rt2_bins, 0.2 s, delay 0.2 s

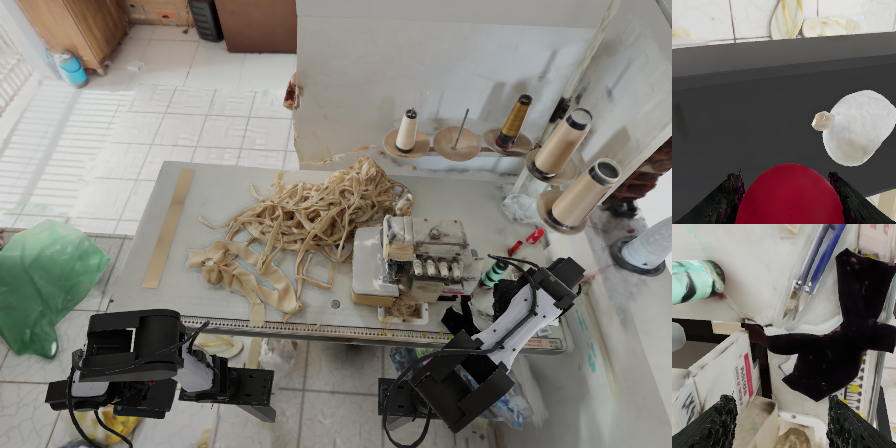R 189 -385 137, 28 -1 -96, -96 6 -28, 44. L 13 434 -8, 32 3 -95, 95 -3 32, 40. Camera -136 -28 1000, 52 3 -86, 7 -100 1

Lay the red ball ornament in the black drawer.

0 126 117 118 132 142 113 137 132 128 111 128 127 128 173
